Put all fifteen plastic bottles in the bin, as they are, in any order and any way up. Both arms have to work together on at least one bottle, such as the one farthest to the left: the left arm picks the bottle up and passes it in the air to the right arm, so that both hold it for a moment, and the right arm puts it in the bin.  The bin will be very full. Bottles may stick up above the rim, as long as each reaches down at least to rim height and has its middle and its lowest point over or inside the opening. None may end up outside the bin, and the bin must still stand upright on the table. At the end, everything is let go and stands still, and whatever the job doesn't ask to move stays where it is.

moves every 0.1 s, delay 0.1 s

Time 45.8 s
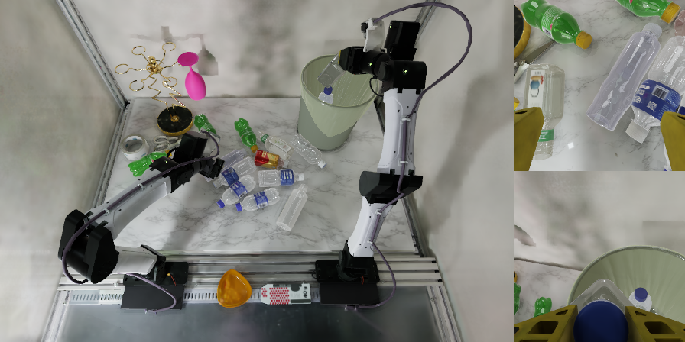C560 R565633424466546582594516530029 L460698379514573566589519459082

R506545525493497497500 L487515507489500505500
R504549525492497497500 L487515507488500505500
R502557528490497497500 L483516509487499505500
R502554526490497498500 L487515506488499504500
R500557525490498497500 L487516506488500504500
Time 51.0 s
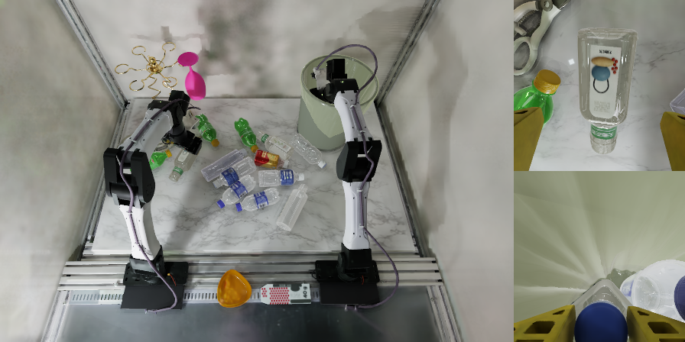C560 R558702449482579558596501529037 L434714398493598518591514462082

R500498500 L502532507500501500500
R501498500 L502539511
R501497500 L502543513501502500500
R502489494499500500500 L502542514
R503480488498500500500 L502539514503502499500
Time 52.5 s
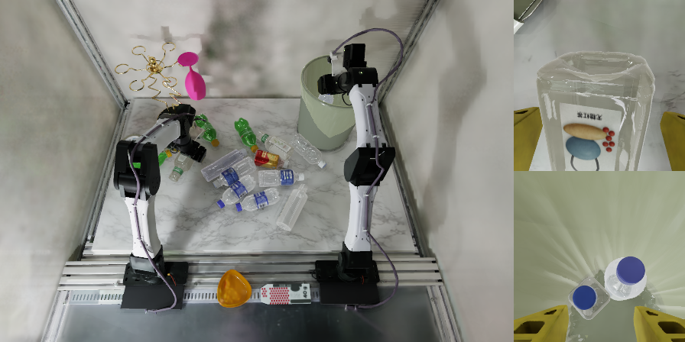C560 R565678442484573566598502521042 L435734402493598517591514461082

R515462473502508502500 L499506501
R515463469502509501500 L499503501
R513469465501510500500
R512471459500511500500
R509472469502509500500
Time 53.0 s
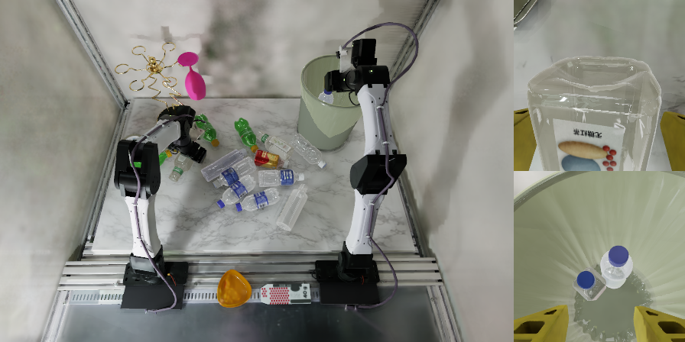C560 R568667433489572569599503513042 L435736402493598517591513460082

R508471471503509500500
R505477472502508500500
R503483472501508500500
R501482474502507500500
R501482477502506500500
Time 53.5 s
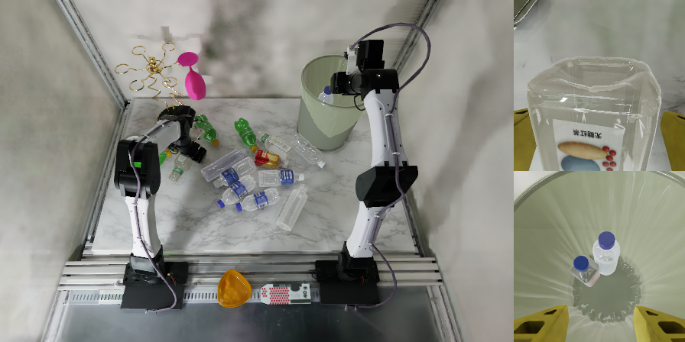C560 R570659423496571571600502505042 L435736402493598517591513460082

R502485484502505500500
R502487486502504500500
R502491486501504500500
R501491485501504500500
R500488485502503500500
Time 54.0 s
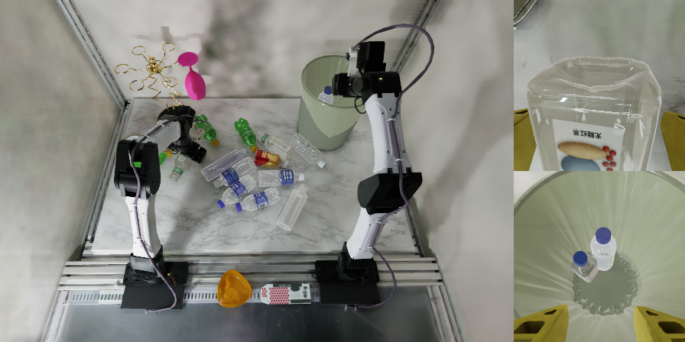C560 R570657418499570571600501501042 L435736402493598517591513460082

R500487485502503500500
R500487485502503500500
R501488487502503500500
R501491489
R501493491
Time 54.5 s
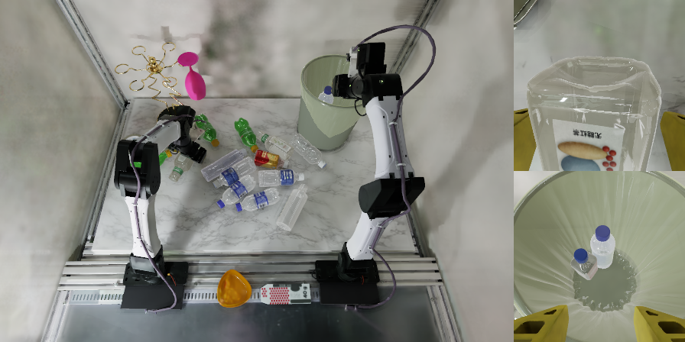C560 R570654415500569572600500499042 L435736402493598517591513460082

R501494493
R501494493
R501493493
R501493494
R501495496
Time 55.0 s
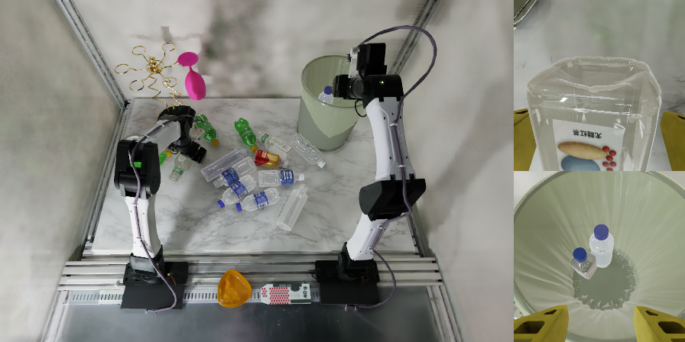C560 R570654414501569573600500498042 L435736402493598517591513460082

R500498498
hold
R500502500
R500502500
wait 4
R497497501503500501520 L500499500500500500460
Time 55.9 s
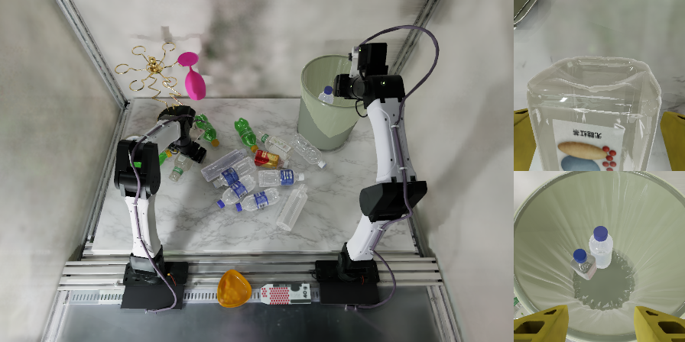C560 R570652413501568573600501497042 L435736402493598517591513460082

R494491503508500501520 L500499500500500500460
R486489499512499502512 L500499500500500500470
R481481497517498503500 L500499500500500500486
R477476494520498504500 L500499501501500500488
R477473495522498504500 L500499501501500500488
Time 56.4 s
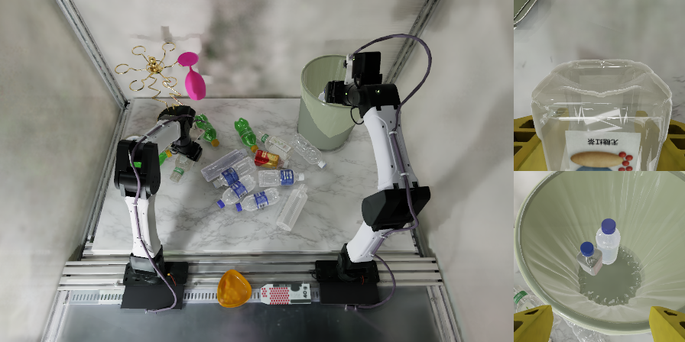C560 R564655409499565576600502500062 L435736402494598517591513460045

R476476494522498504500 L500499501501500500488
R476479494522498504500
R476482493522498505500 L499489493497500501490
R476481492522498505500 L498478486494499501490
R478481493521499505500 L503464486496497500490
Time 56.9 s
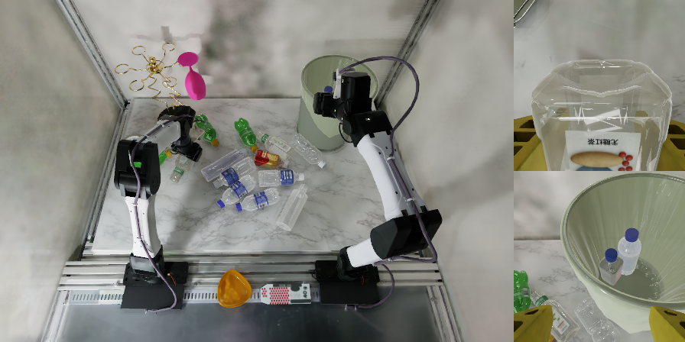C560 R555654402493553584600504505062 L435736402493598516591513460045

R481480495520499505500 L507450489498495498490
R484481496519500505500 L511441493502494497490
R483484495518499505500 L523441495504490492490
R481486492518499505500 L535446494504487487490
R484485494517499505500 L534459493503488487490
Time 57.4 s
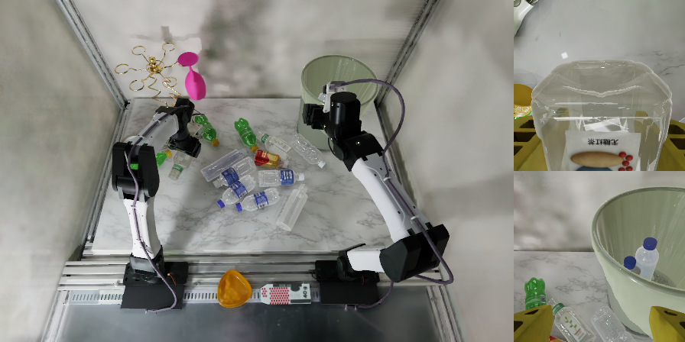C560 R547655396488540591599506510062 L437724399495599513593509466045

R483484492518499506500 L536465493500487485490
R482484490519499506500 L538466495499485483490
R478487486520498507500 L543463498499483480490
R477487485520497507500 L547464499497482478490
R478485485521498508500 L547466498495482478490
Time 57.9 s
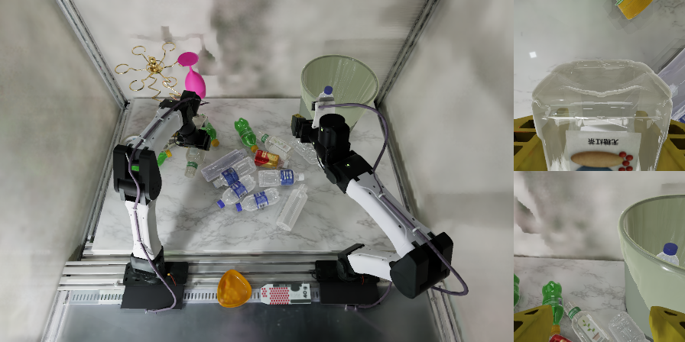C560 R537659388481526595598507518062 L451715398513598513598489483045

R478484485521498508500 L547468499494482478490
R479483484521498508500 L546471499492482478490
R480483484520498508500 L546475499490482478490
R482482483520498507500 L546474500489482477490
R482482482520498507500 L546473500489482477490
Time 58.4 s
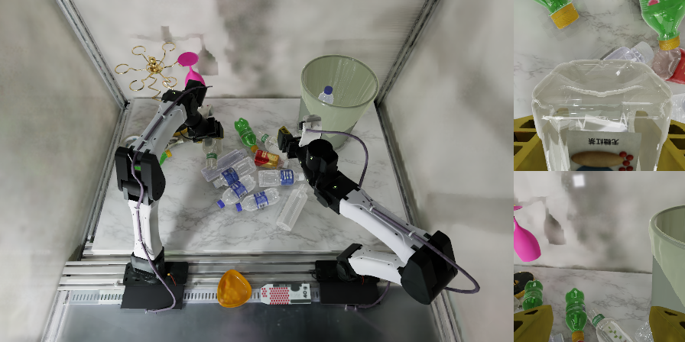C560 R527661381474512596596510525062 L465704399532594514594467502045

R483483482520499507500 L545469500489482478490
R484483482520499507500 L546466501489483478490
R491482489517500506500 L535475501491488483490
R491486490515500505500 L534475500490488484490
R489491489514500504500 L535474500490488483490
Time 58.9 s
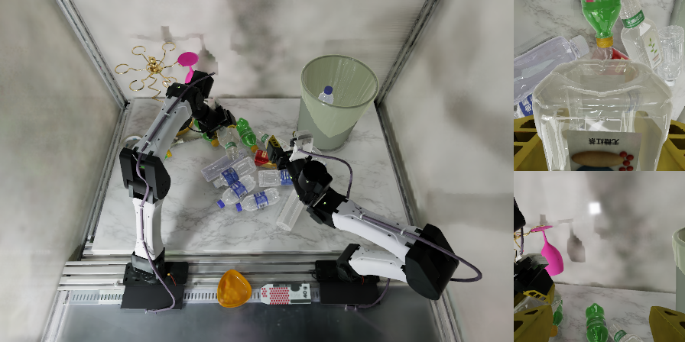C560 R519660374469494595594511531062 L479694400550585513582448524045

R489495490511499503500 L531477501492490486490
R489498490510499502500 L534472499492490484490
R491496490511500503500 L536469501492490483490
R490498490510499502500 L534471502492491484490
R492500492508499501500 L533471502493492485490
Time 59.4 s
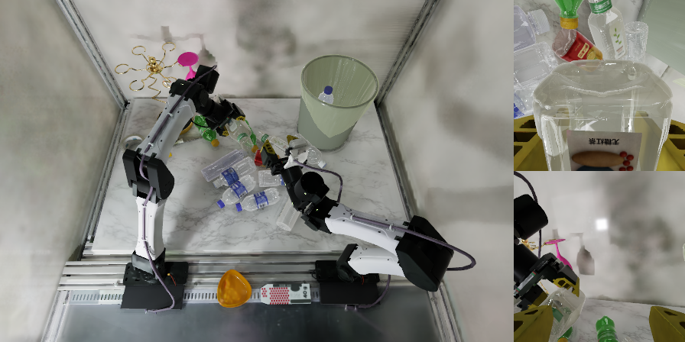C560 R514661369467484593593511535062 L490684400562577513567439542045

R496497495507500501500 L530474500494493487490
R497498496506500501500 L527476500495494488490
R496501496504500499500 L525478500496495489490
R496503497503500499500 L522479502498497490490
R497503498503500498500 L520481503499498491490
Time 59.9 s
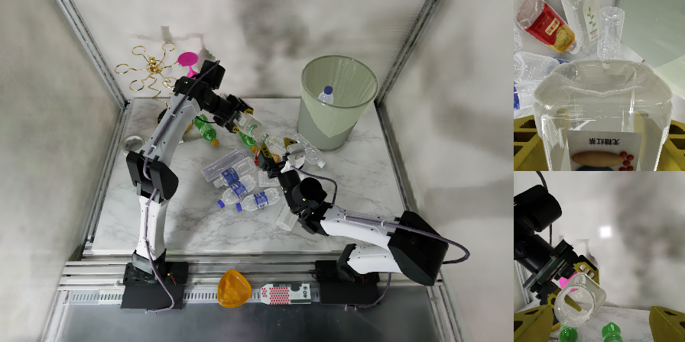C560 R513659368467479592593511536062 L496678398568573513558437552045

R498504499503500498500 L518483504500499492490
R498504500502500498500 L517485502501499493490
R498504500 L516485501501500493490
R498504500 L517485501501500493490
R498504500 L516484501502500493490
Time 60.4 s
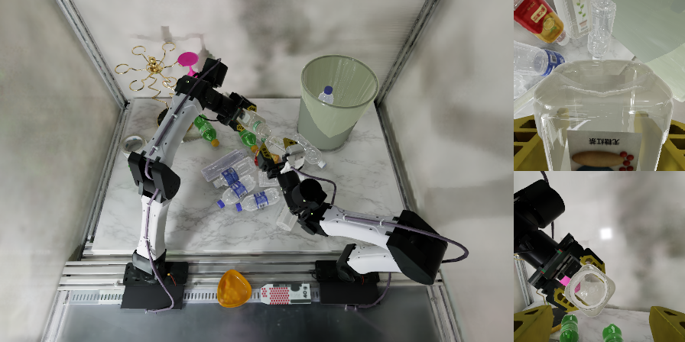C560 R512659367467478592593511536062 L499676398570570513553437556045

R499502500 L514484503503501494490
L512485504504501494490
L511485504505502494490
L510489503504502495490
L510490503504502495490
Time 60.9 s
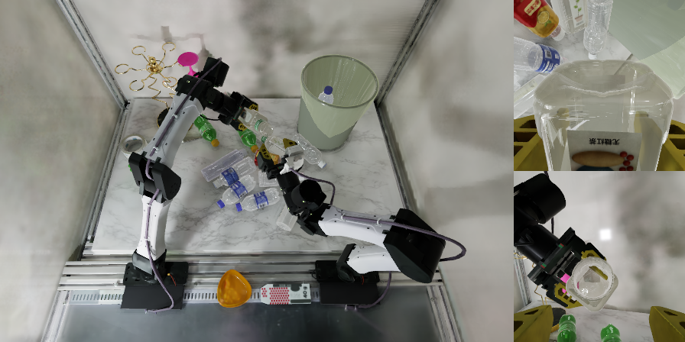C560 R512660367467477592593509536062 L500674398571569513551436557045

L509491503504502496490
L507492503503501497490
L504494502
L502497502
L500501502
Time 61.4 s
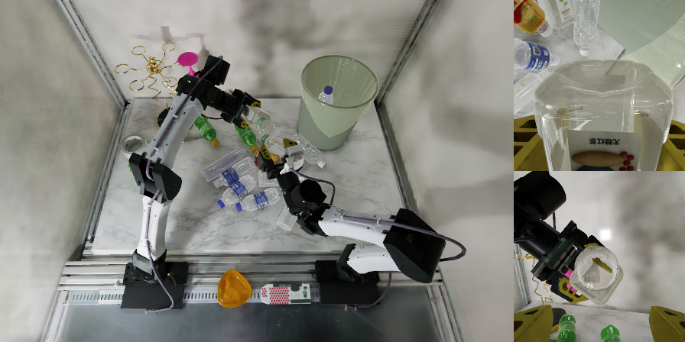C560 R512660367467477592593509536062 L503671398574565514550432554045

L500503501
L500503501
L499502500
L499501500
hold
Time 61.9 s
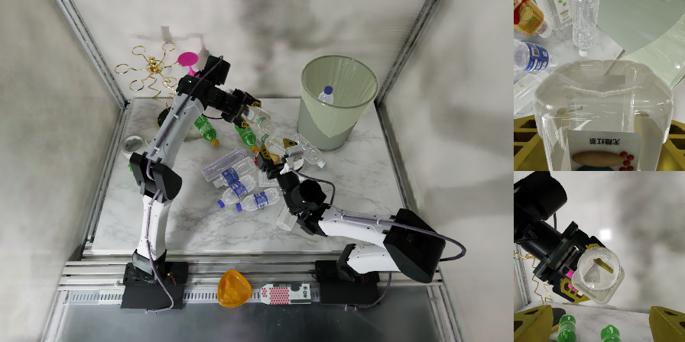C560 R512660367467477592593509536062 L503672399574565514549432554045

hold
R497497509
R494494516
R492490521
R492484518
R492482515
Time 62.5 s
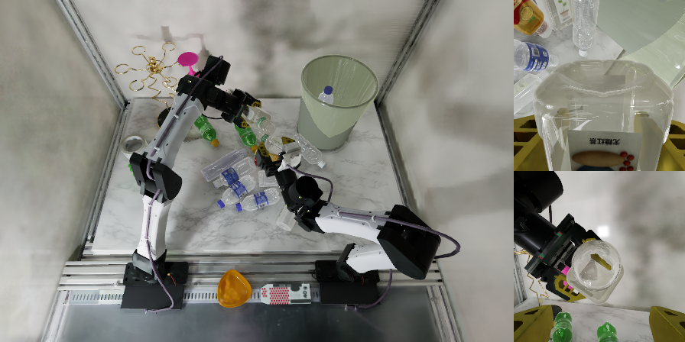C560 R511661372468479592594508534062 L503672399574565514549432554045

R491485513
R491487513
R492487513
R493487512
R493487512
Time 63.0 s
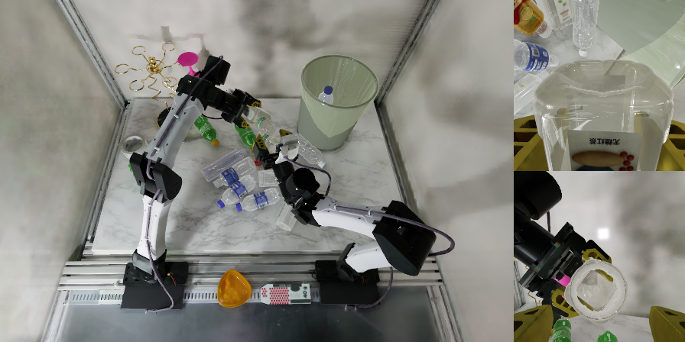C560 R510659375468478592594508535062 L503672399574565514549432554045

R493488511
R494488509
R495489507
R496490505
R496490505
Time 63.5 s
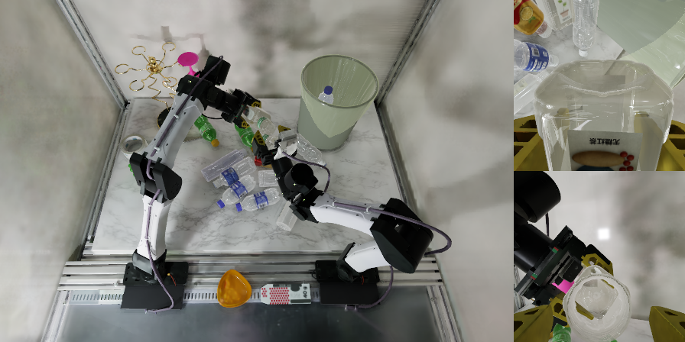C560 R509658377467478592593508535062 L503672399574565514549432554045

R496490504
R496490504
R497492503
R498496502
hold
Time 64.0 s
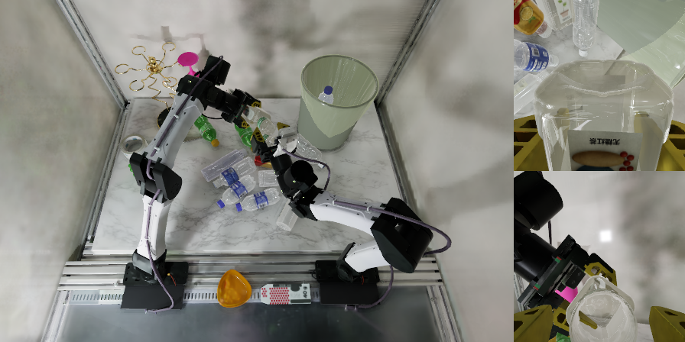C560 R508655378467477592593509536062 L503672399574565514549432554045

hold
hold
hold
R501499500501501500464
R501499500501501500464
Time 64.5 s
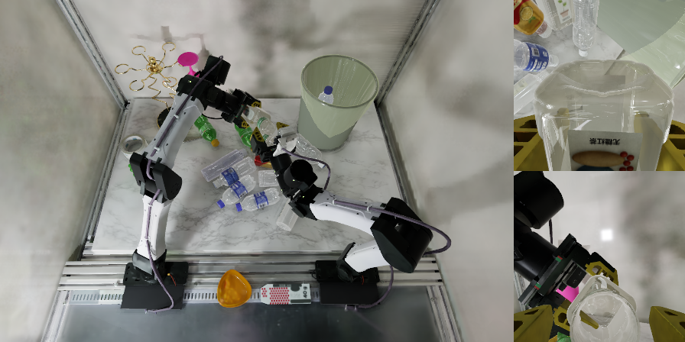C560 R508656378466478591593509537054 L503672399574565514549432554045

R501499500501501500480
R500499500501500500492
R501499500501500500493
R501499500501501500493
hold
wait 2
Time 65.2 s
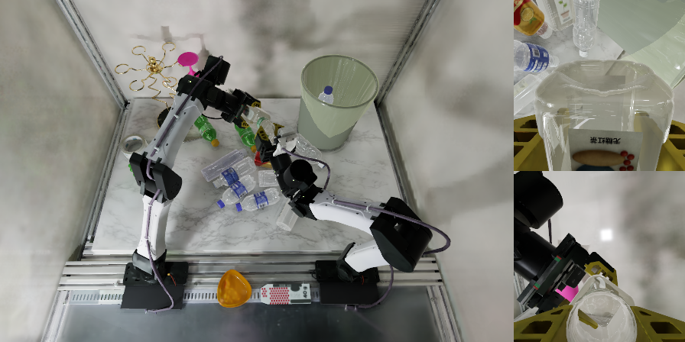C560 R508656379466478592593509536034 L503672399574566514549432555044

hold
hold
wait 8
L500501499500500500540
L500500499500500500540
L500501500500500500526
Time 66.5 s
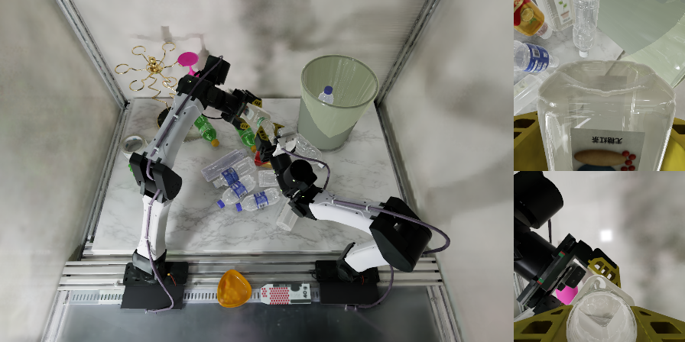C560 R508655379466477591593508536034 L503672399574566514549432555070

L500501500
L500501500
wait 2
L492496494498501501500
L483492488497502502500
R503509502494498497490 L470484489500502504500
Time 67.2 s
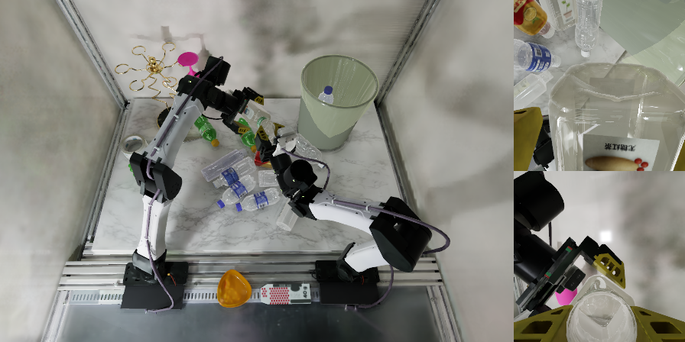C560 R508655379466477591593508536034 L502672398573567513550434556083

R506518505488498493490 L461477493504501505500
R508522506486498491490 L459476497506499505500
R518513509483497490490 L458488504509498510500
R526504512481497489490 L458496508512496516500
R523498510484496492490 L466495508512497515500
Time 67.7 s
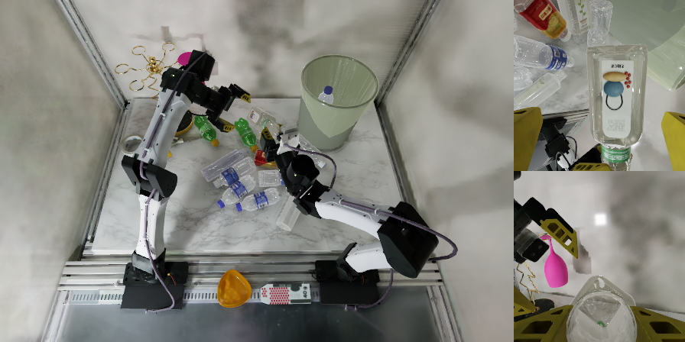C560 R513660382468491594594505533034 L491669397569571515554436555083

R520490508486496494490 L470496510512497515500
R515492509486495494490 L473497510512497515500
R518487512486495494490 L474504512511497516500
R516487508489496496490 L477503510508497513500
R515484506490496497490 L479505510508497513500
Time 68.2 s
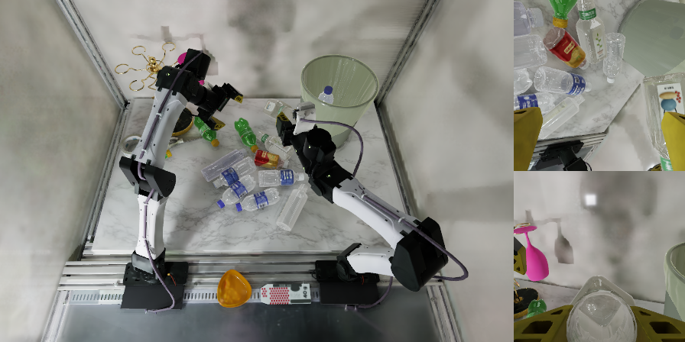C560 R524652390470504595595504530034 L483671400557579524562440550083

R515482506490496497490 L480507511508497514500
R518475509491496498490 L480510512508497516500
R516481508492497498490 L483505513508498513500
R514490511490496497490 L484505514508498513500
R513496515487496496490 L486509515508498514500
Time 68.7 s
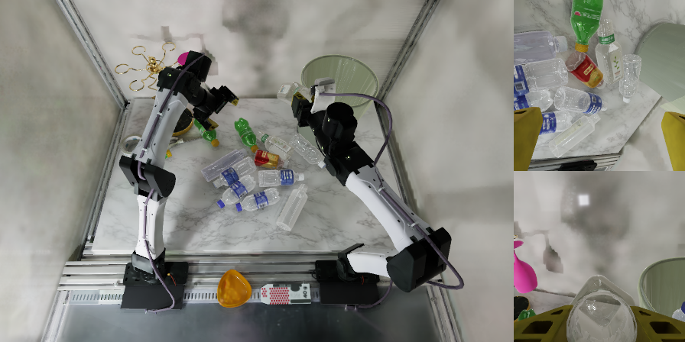C560 R533638394471507595596505529034 L478675403545585528569447550083

R518492519486497495490 L486513516508498516500
R513494512488497496490 L489513515507499514500
R514497511488496496490 L489515517507499514500
R518502514486496495490 L489516520507499515500
R525500521486497493490 L488520522507498516500
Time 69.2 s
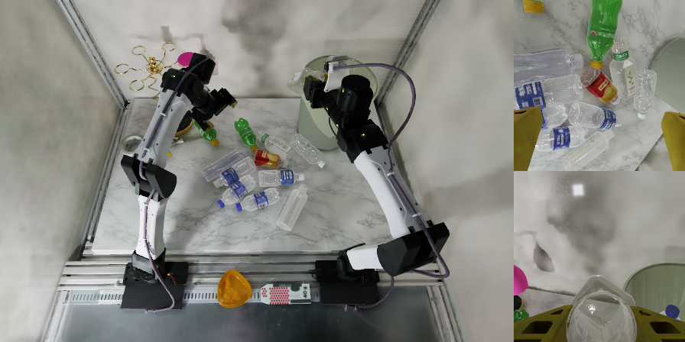C560 R541631402473516595596505527034 L474678404533589531575455549083

R518504514488497494490 L491518520507499513500
R516512513487496494490 L491523522506499514500
R518518515485496493490 L491525522506499516500
R524517522484497493490 L490522524507498517500
R520518515486497494490 L492522522506498514500
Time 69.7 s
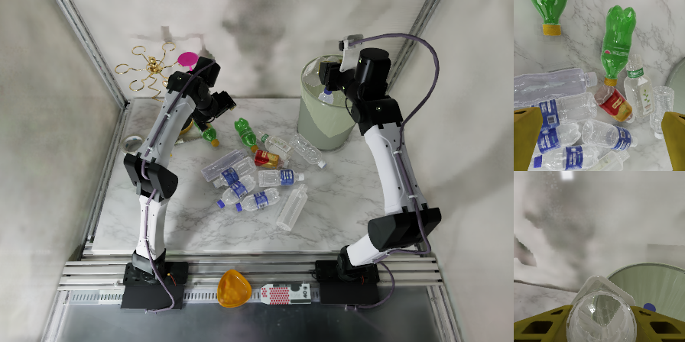C560 R553628412477527593597503523034 L472683406520591536580463547083

R516527512485496494490 L491527522504498515500
R513534512483496495490 L489529523504498517500
R516537518483496495490 L489531525505498518500
R514533513485497496490 L491525522505499515500
R512539510484496496490 L490523521506499515500
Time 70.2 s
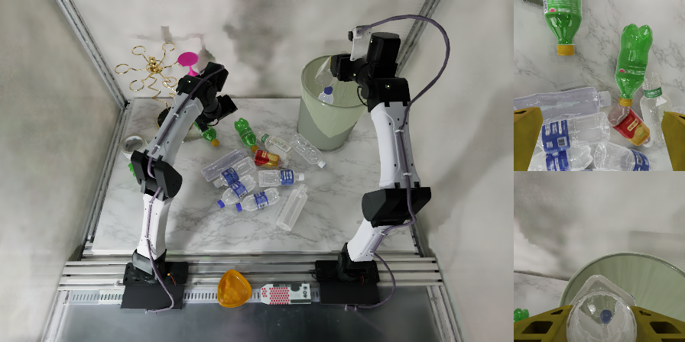C560 R562634422480541589598501521034 L470689410507592538584474548083

R509539509485496496490 L489524522506499516500
R512540513485496496490 L489528523505498518500
R510536510487496497490 L491523521505498515500
R509540510486496498490 L490525520505498516500
R507543508485496498490 L489523521506498517500
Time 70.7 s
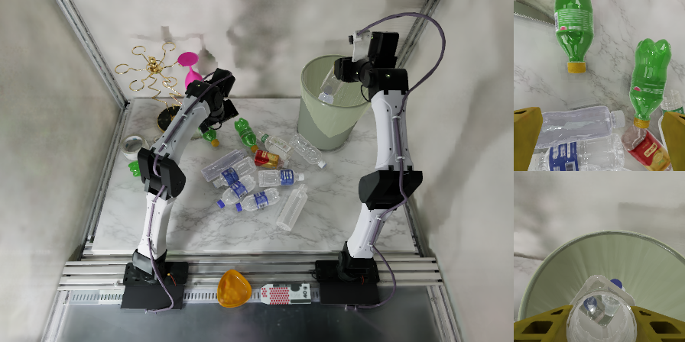C560 R568645429483553583598500520034 L468696413495592540587484547083

R508545511485496498490 L488526521506498519500
R506540508487496498490 L490525519505499516500
R504545506486496499490 L489527519504499517500
R502546504485495500490 L487526520504498518500
R501549506485495500490 L487527521505498519500
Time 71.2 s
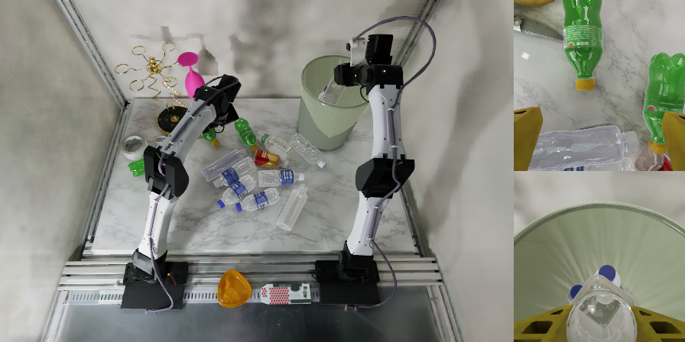C560 R572659435484564575598500521034 L465702416481588543588496547083

R501543504487495501490 L489523519505498517500
R496548499485495502490 L489520519506498517500
R491548496484494503490 L487521519506498518500
R487550497484493504490 L485526519506498520500
R487544496486493504490 L487525516505498518500
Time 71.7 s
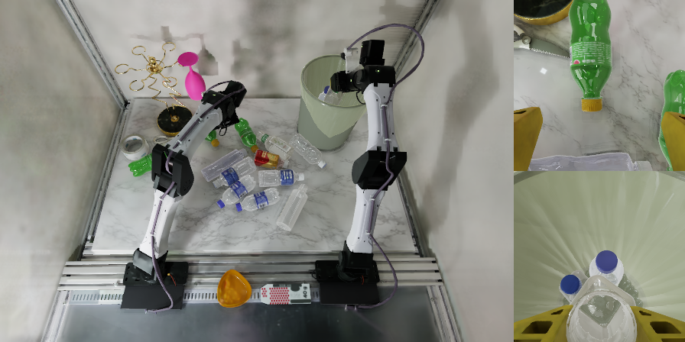C560 R573672439483572567597502522034 L463707420469583546588506548083

R480543492485493504490 L487524515504498517500
R476536490487493505490 L489521515505498516500
R472533490488493505490 L489520514505498516500
R470531490488493506490 L489519512504499515500
R472533490488494506490 L490518511503499514500
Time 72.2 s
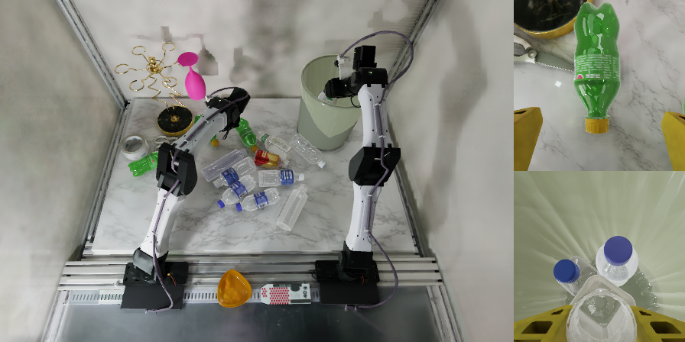C560 R568682439479577560596507526034 L461713423458577548586516549083

R477533490487495505490 L491516510503499512500
R481530489488496505490 L492516509503498511500
R482527488489496505490 L492515508502498511500
R482525488489496505490 L492516507502499511500
R483526487489496505490 L493516507502499510500
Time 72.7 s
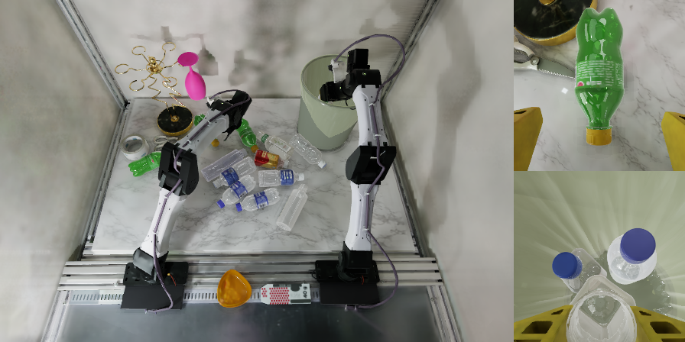C560 R566687440478580556596508527034 L460715424454574549585520549083

R483527487489496505490 L493514508502499510500
R483528487488496506490 L493513507502499510500
R483527487489496506490 L493513507502499510500
R483524488489496505490 L494511506502499509500
R484521488490496505490 L494510506502498508500
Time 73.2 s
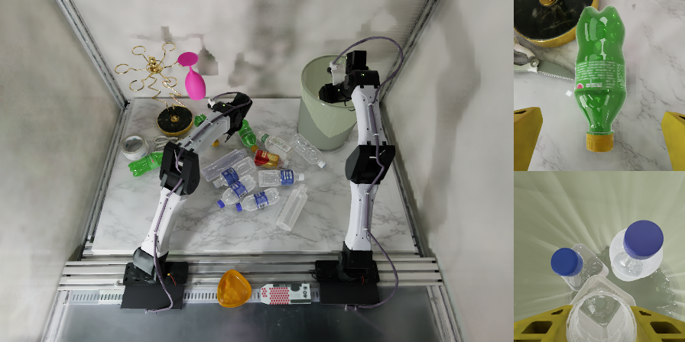C560 R566690439477581554596509527034 L459717425452573549584522549083

R484519488491497505490 L494510505501498508500
R484516488492497505490 L494510505501498507500
R484515488492497505490 L495507505502499506500
R486510490494497505490 L497499504502499504500
R489507492495498504490 L498494504503500502500
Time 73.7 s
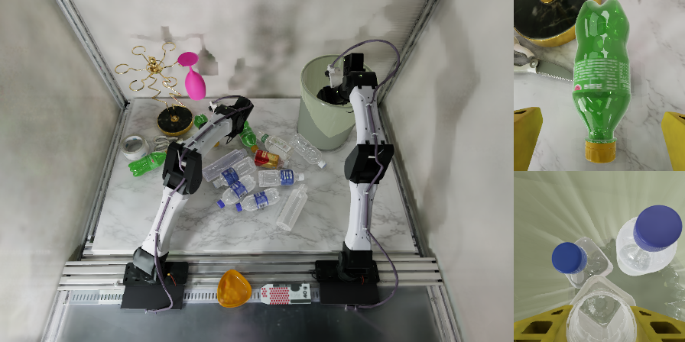C560 R564694438475583550595512528034 L458721425448570548582527550083

R493506495496499503490 L500495502
R498505497
R502504500
R505502502
R506498502
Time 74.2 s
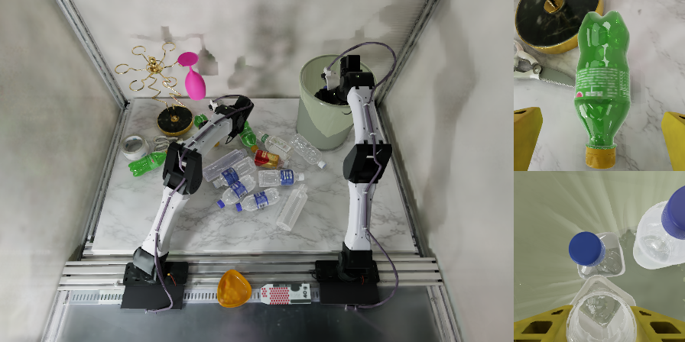C560 R561696436470584545594518529034 L458720426447568550582527550083

R505496502
R505496501
R505498501
R505499501
R504499501
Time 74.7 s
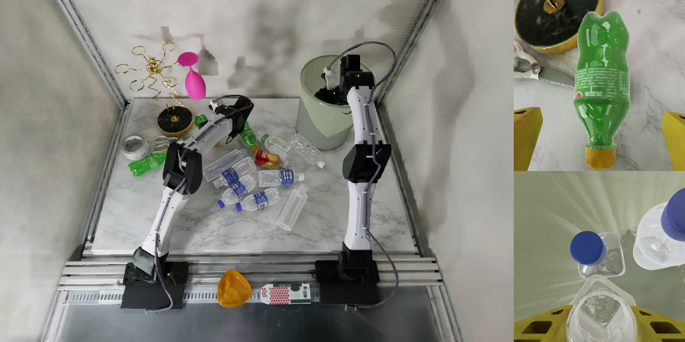C560 R561695436470584545594518529034 L458720426447568550582528550083

R503499501
R502499501
R502499501 L500498500
R502499501 L500498500
L500498500
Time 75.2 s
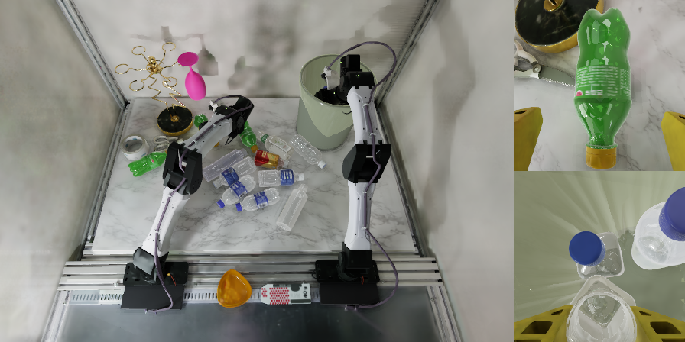C560 R561695436471584545594517529034 L458721426446568549582528550083

L501497500
L501496501
L501496501
R500500500500499500514 L498500504
R500500500500499500514 L496503508
R500501500500499500510 L490510515
